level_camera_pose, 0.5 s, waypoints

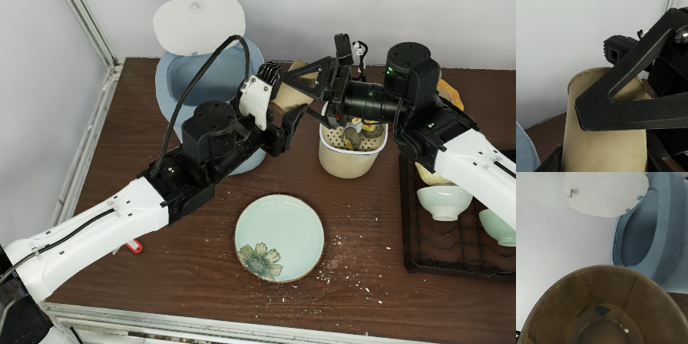R 29 538 432, -93 14 34, 22 95 21, 92. L 14 543 415, 65 17 74, 75 0 -66, 59. Camera 862, -6 89 46, 100 7 0
R507634358407514534522595521092 L503636354565517574575500434059

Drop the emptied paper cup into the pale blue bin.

R526637367413522545536590525092 L475636372564528571574500433057
